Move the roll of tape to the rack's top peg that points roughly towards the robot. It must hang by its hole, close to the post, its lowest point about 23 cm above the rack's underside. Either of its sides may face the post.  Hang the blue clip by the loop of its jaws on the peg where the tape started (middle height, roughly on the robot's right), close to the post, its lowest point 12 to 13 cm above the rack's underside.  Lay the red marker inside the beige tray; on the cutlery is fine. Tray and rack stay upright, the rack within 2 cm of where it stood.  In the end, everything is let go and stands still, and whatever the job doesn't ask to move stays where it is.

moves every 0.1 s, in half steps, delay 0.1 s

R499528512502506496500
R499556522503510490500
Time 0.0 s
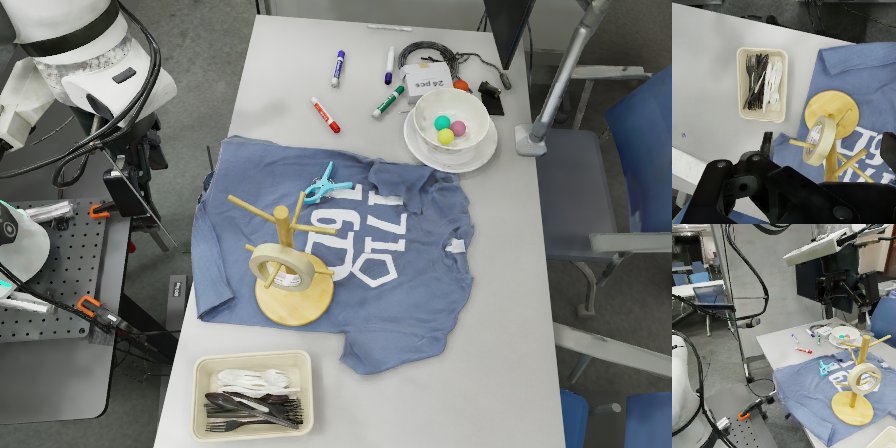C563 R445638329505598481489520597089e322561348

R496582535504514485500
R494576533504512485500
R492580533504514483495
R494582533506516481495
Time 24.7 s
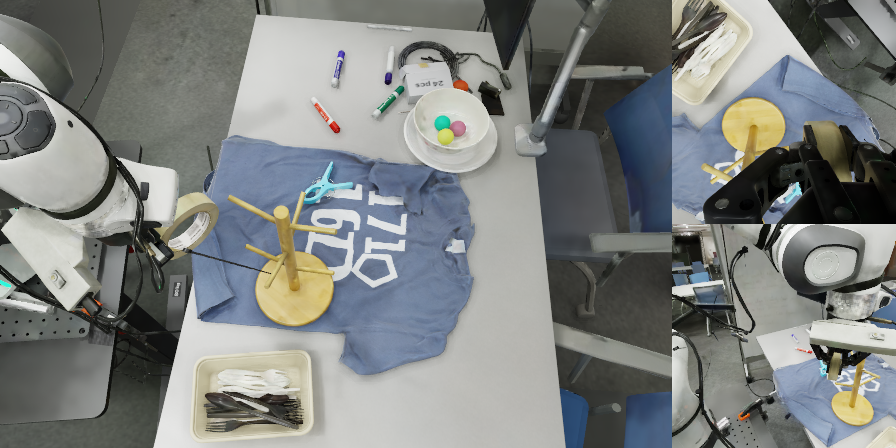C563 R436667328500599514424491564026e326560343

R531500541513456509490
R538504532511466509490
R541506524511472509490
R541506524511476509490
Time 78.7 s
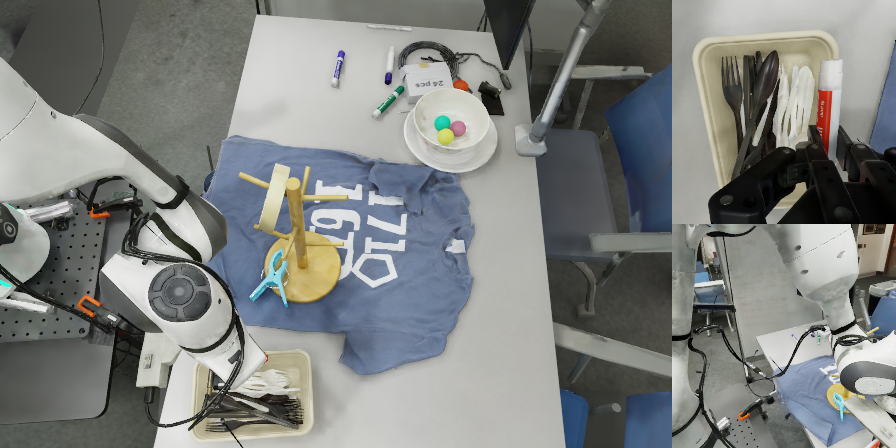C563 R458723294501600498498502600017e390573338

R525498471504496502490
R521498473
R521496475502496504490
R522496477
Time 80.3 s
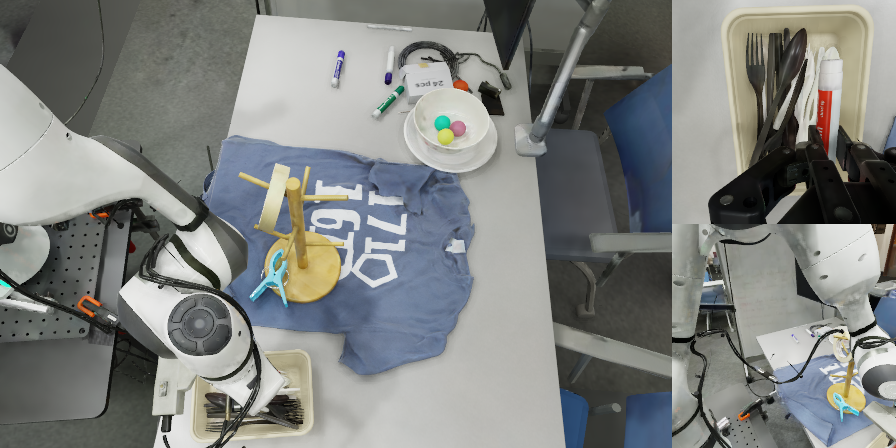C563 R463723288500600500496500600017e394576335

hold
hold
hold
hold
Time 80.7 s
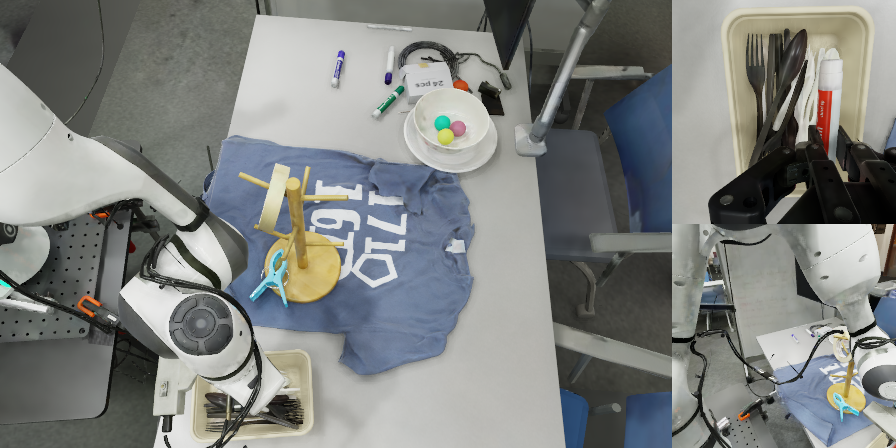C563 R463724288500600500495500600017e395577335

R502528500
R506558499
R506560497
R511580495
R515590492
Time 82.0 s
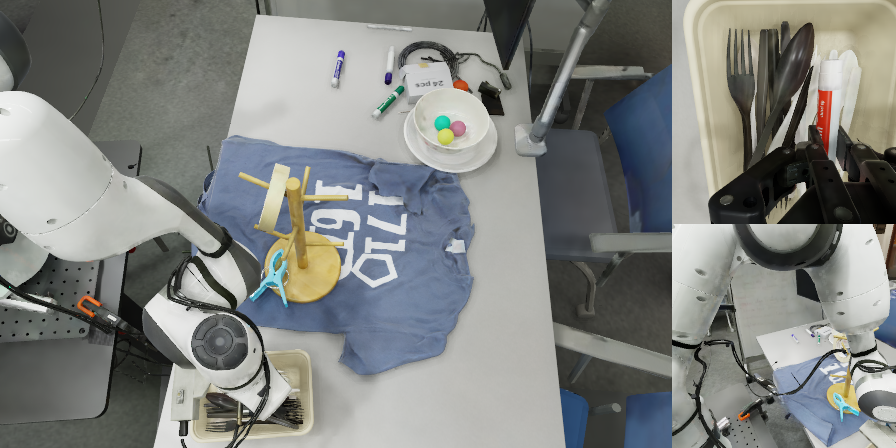C563 R463742288498600501495498600017e404587330

R508504497497502494516
R508504497497502494516
R508504497497502494507
R504504498
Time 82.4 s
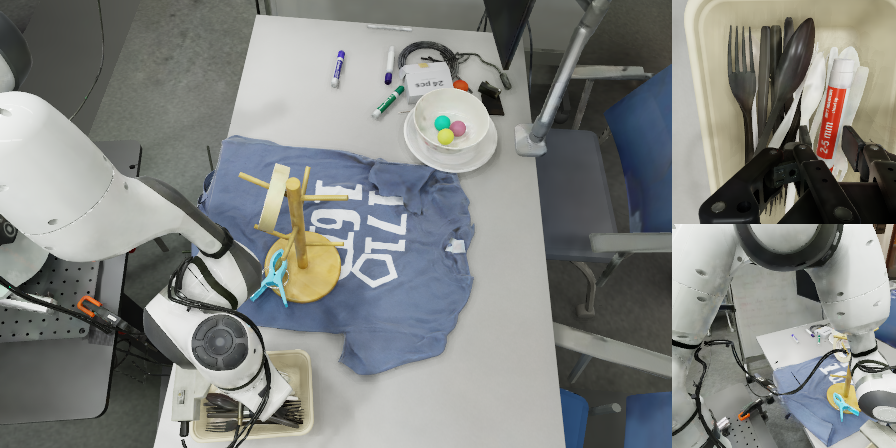C563 R464742288499600501495499600033e404588330

hold
hold
hold
hold
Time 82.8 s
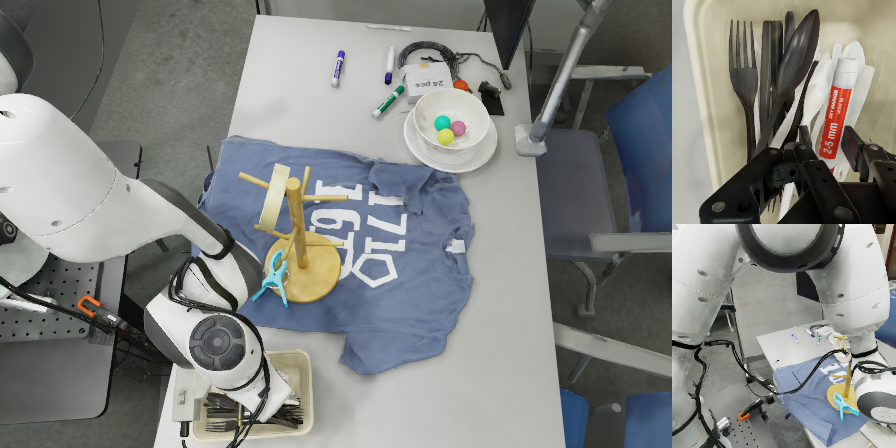C563 R464742287500600500495500600033e405588330

R496498502
R496498502
R496456502
R496412500
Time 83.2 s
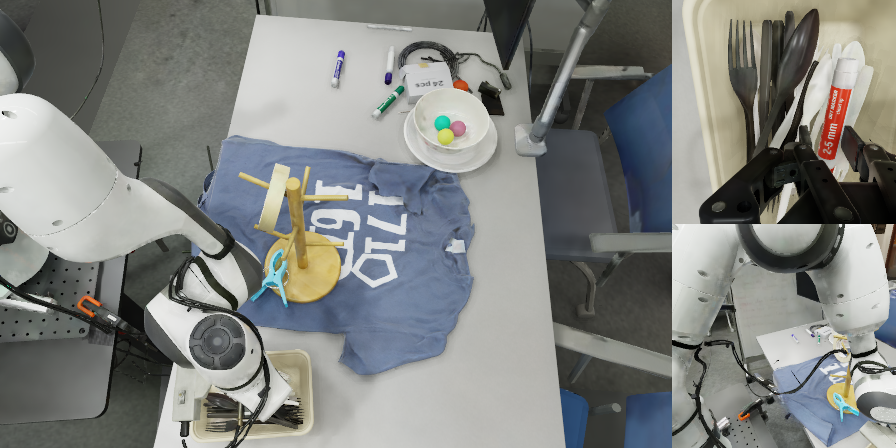C563 R464742287500600500495500600033e404587331

R496370500500500500515
R491338505502500502515
R483324512504502504524
R475322513505504506515
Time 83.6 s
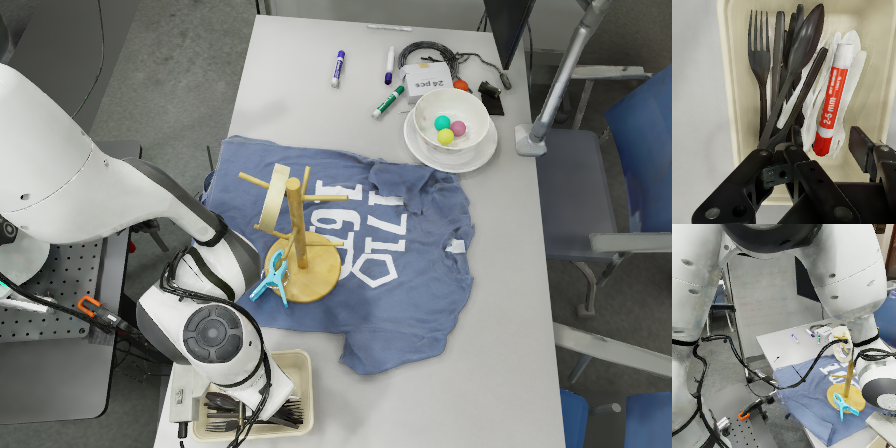C563 R467726286503600499493501600048e397580334

R471370513503504506513
R469418512503506506506
R469462512501506508500
R471488507501506508500
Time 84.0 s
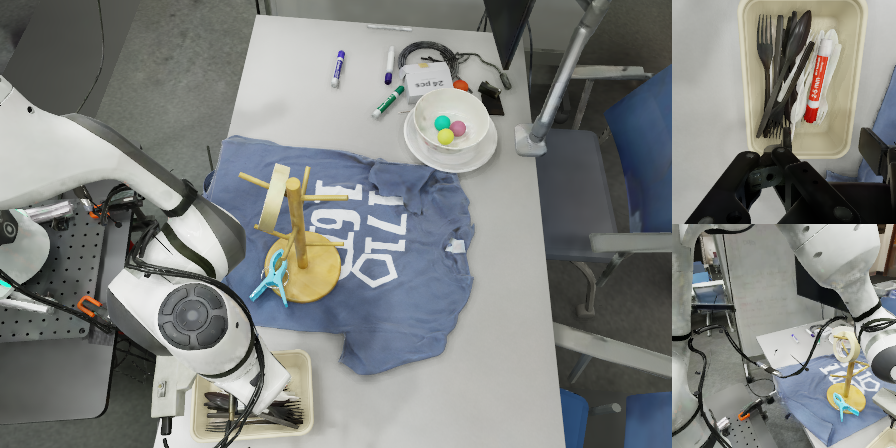C563 R467710287504600501493500600060e388572336

R474494503499504508500
R480492500499504508500
R486488500501504506500
R492486501
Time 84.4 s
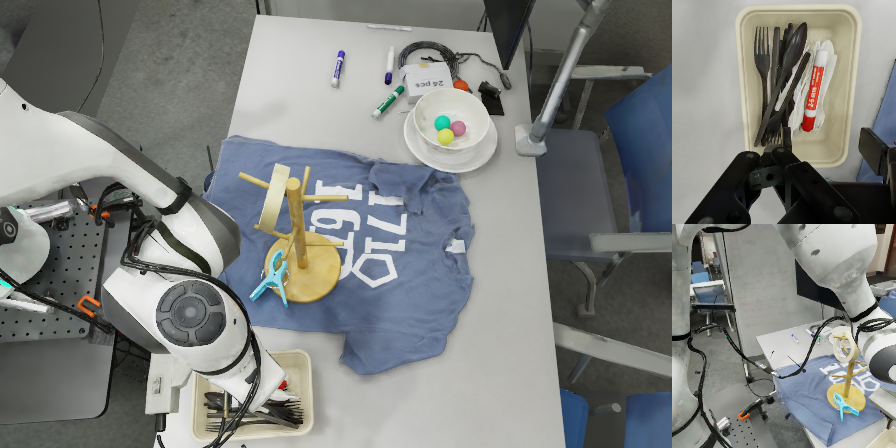C563 R464711287501600500494500600060e387571336

R498488500
R500490500
hold
hold
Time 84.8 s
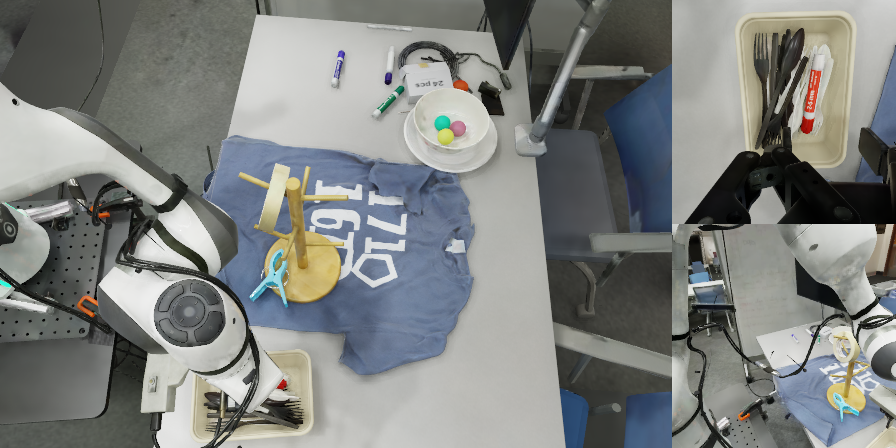C563 R464709288500600501495499600060e386570336

hold
R500504500
R500504500
R500504500
R500504500
R502504500
R502504500
R502504500
R502504500
R502504498
R502504498
R502502498
R504502498
R504502498
R504500498
R503504508502516502500
R500510518506532503500
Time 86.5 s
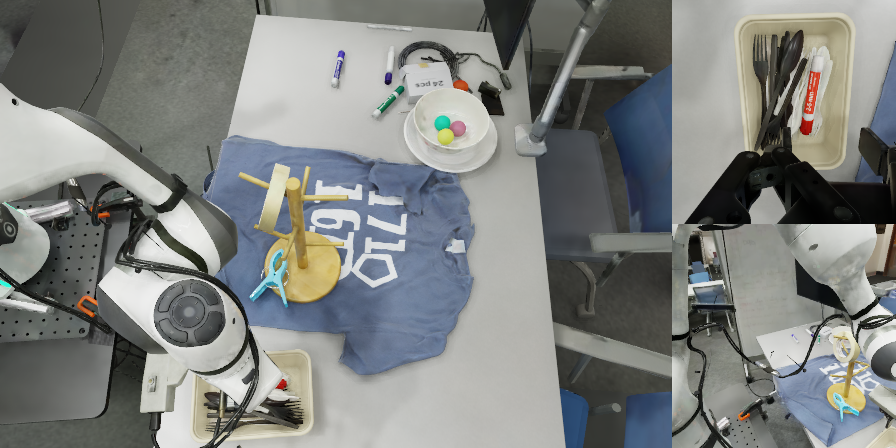C563 R463710288500600501496499600060e386570336

R499514526511546505500
R498516534515552506500
R498516538517556508500
R500514538517556508500
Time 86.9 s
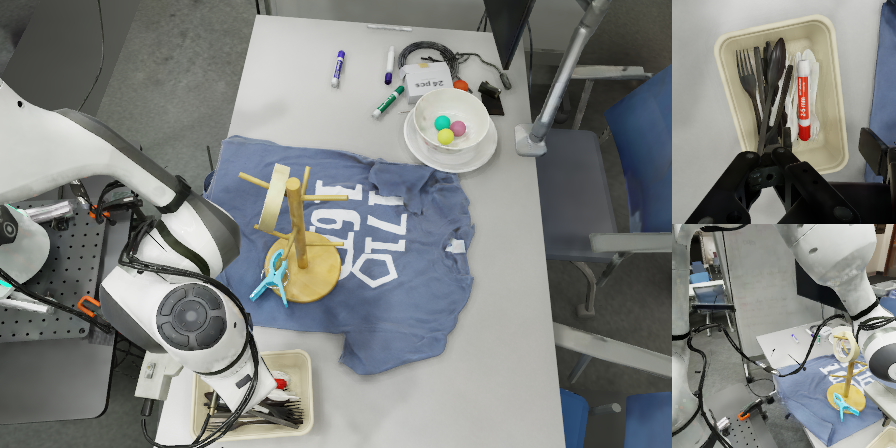C563 R462712291498600506519495598060e387571336

R502512538517558508500
R504512538517558508500
R504512538517558508500
R504514538517558508500
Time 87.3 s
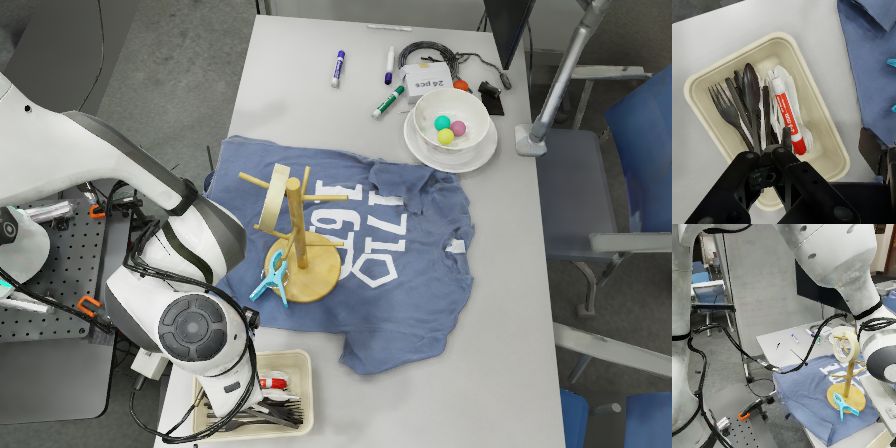C563 R461714296497599514545489589060e388572337

R504514538517558506500
R503514540517558506500
R501512540517558508492
R499512542519558508492
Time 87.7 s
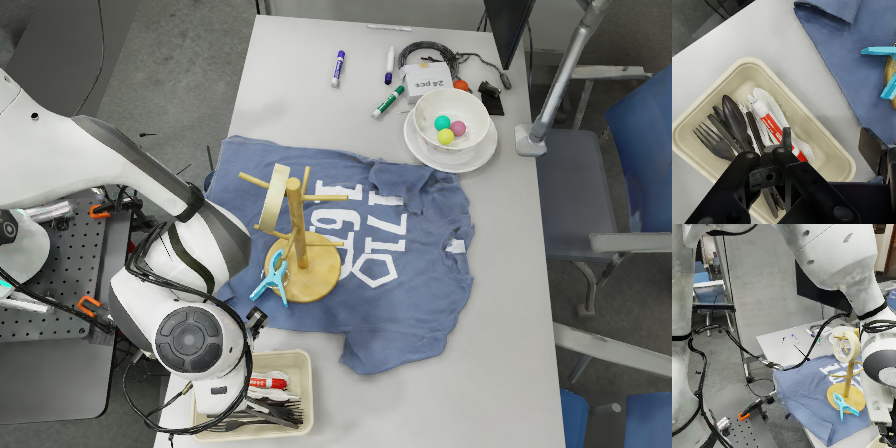C563 R461717300499598521568485572058e389572337

R497512543519558508491
R495514543519558508500
R493514541517558508494
R491514541517558508500
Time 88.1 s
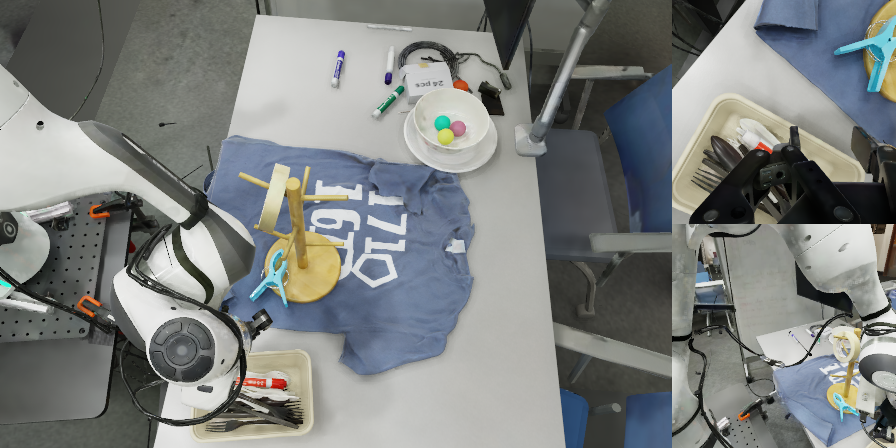C563 R460719305503596528585483549048e390573337

R491512541517558508494
R493512541517558506500
R492512539517558506494
R494512537517558506500
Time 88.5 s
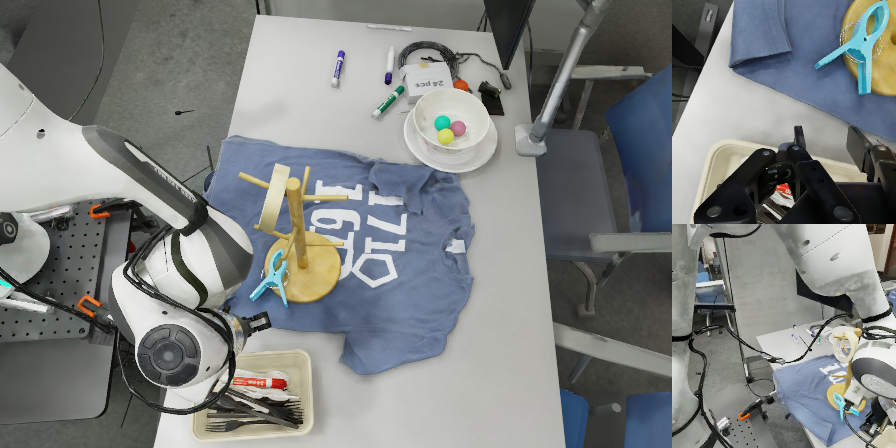C563 R459721311507594534596484523041e390573337

R494512533515558506500
R493514531513560507500
R493514531513560507500
R493514531513560507500
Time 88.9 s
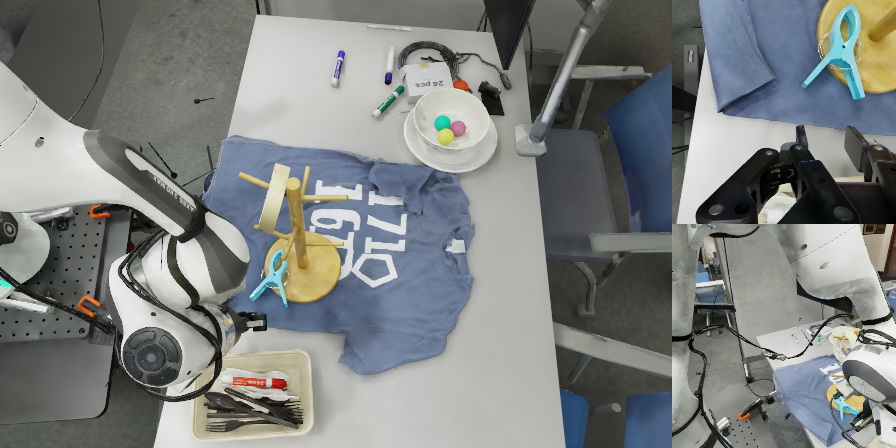C563 R458724316514591539599487495038e390573337

R493512529513560507500
R493512527513560507500
R491510527513560507500
R491510527513560507500
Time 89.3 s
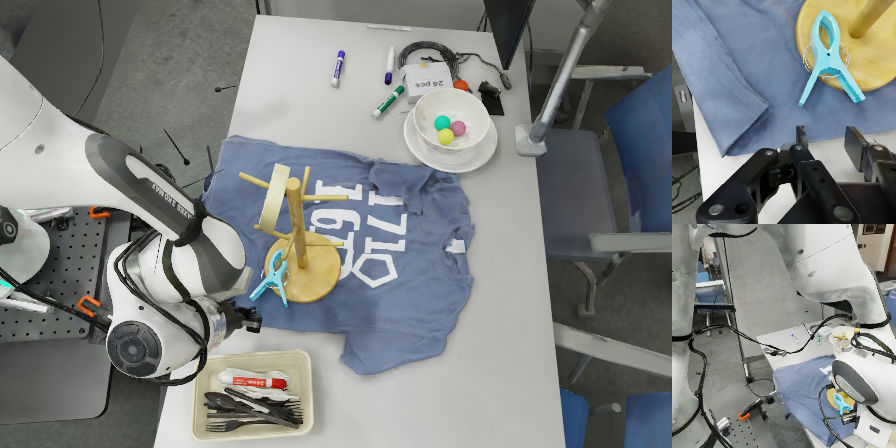C563 R458726321522589540594492467038e391573338

R491510527513560507500
R491510527513560507500
R497516525511544505500
R500522520507530505500
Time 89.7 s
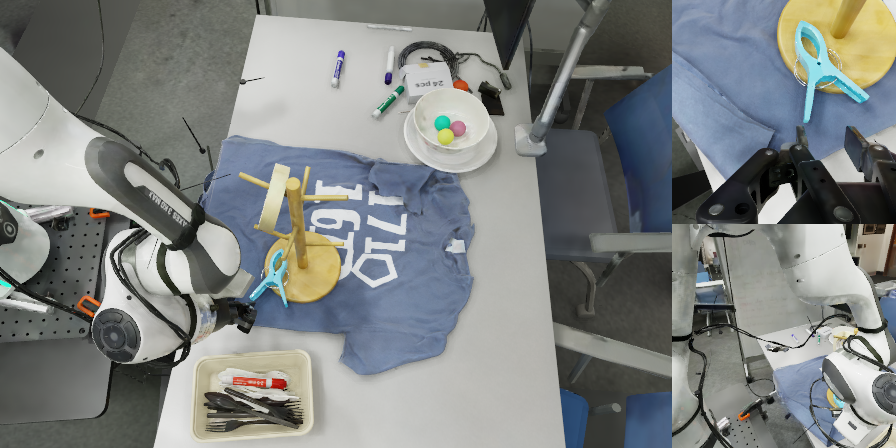C563 R457729326529587539583497444038e391574339

R506526513502520504500
R507526507500514502500
R511526505500512502500
R514522502500510500500
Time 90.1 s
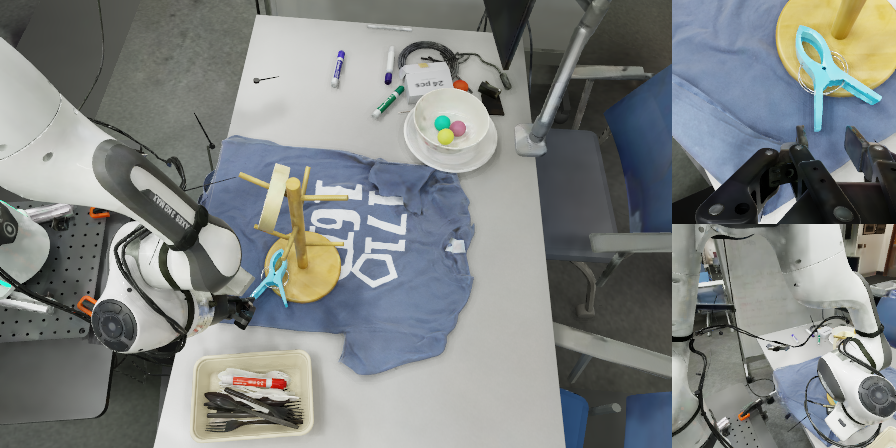C563 R457732329530587539579500439038e393575339

R516522500500508500500
R518520498500508498500
R518520498498506498500
R516516496498506498500
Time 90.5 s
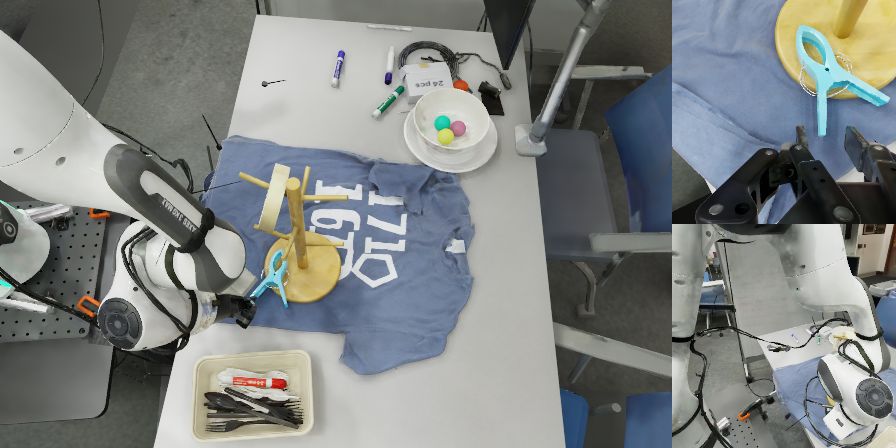C563 R458734330530587539577502437038e395577339

R513512494
R511508493
R511504493
R509502493
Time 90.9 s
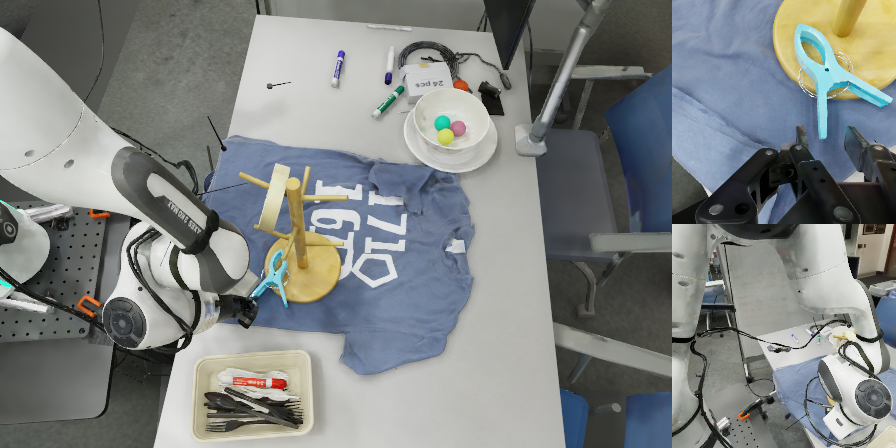C563 R458736331531587539577502436038e396578339

R507502493
R506502495
R502502496
hold
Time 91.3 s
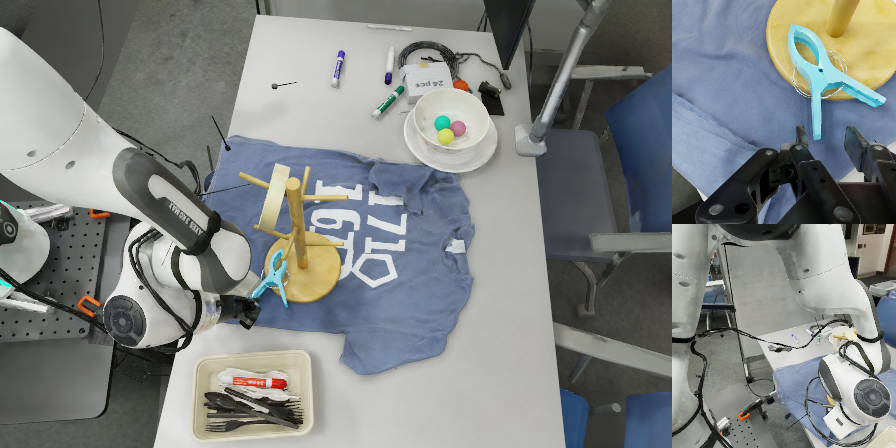C563 R459736330532587538576500435038e397578339

hold
hold
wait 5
R503512508500500500492
R508524515500500500492
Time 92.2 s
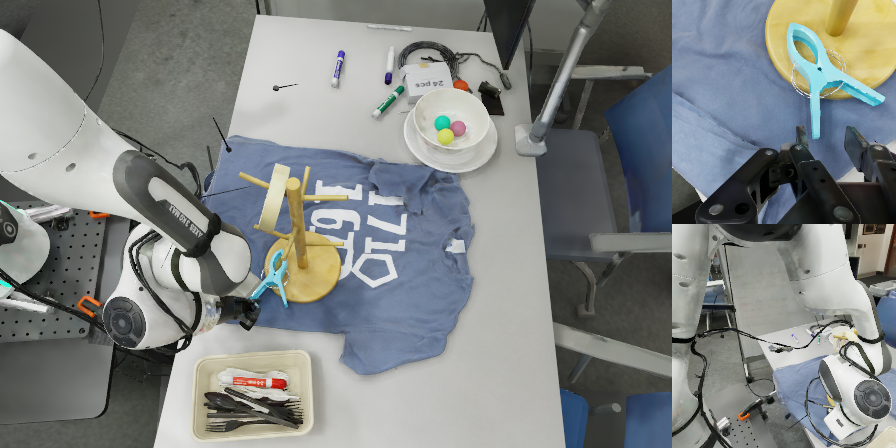C563 R459736330532587538576500435036e397578339

R508532519500500500495
R508536517
R508534513
R507528507
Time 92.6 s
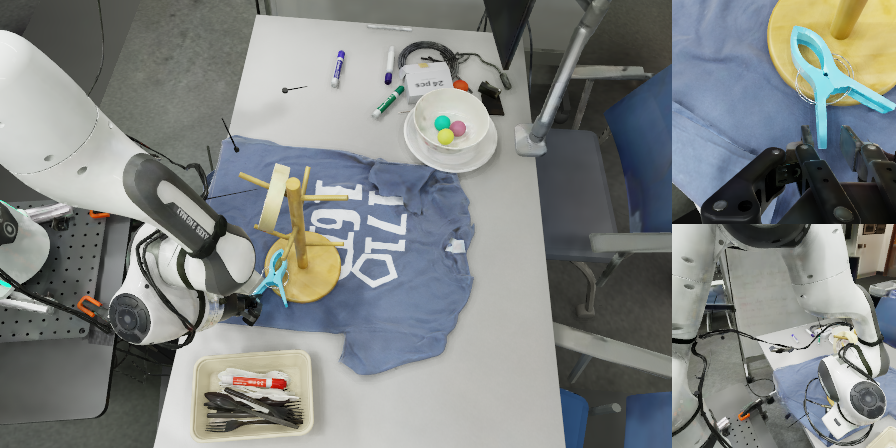C563 R460740333532587538576500435030e400580339

R509522505
R509520505
R509520505
R507516505
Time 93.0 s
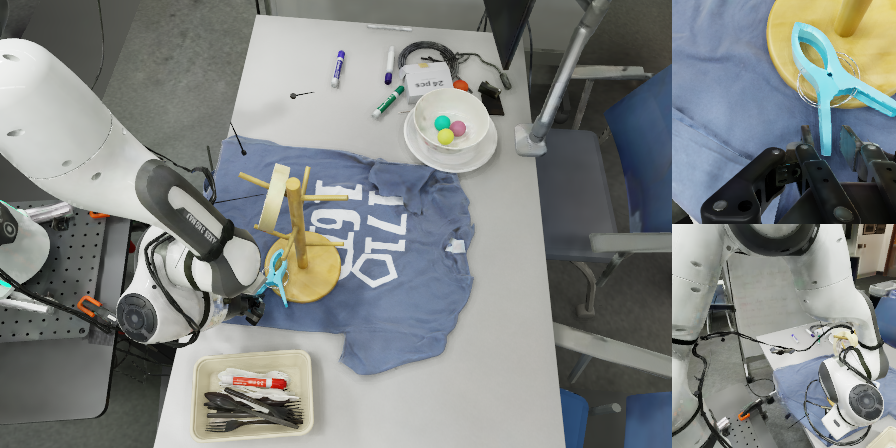C563 R461743334532587538576500435030e402583339

R504514504
R504512504
R504508502
R502506502
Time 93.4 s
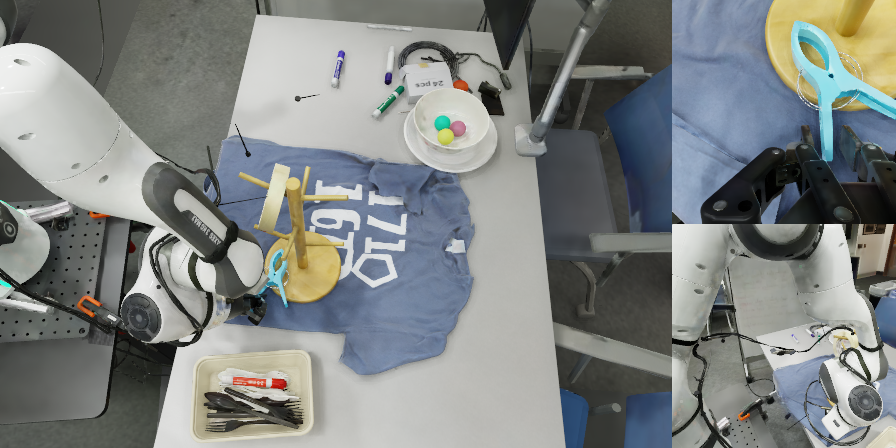C563 R462744334532587538576500435030e403584339

R502504500
hold
R500502500498500500470
R500502500498500500470
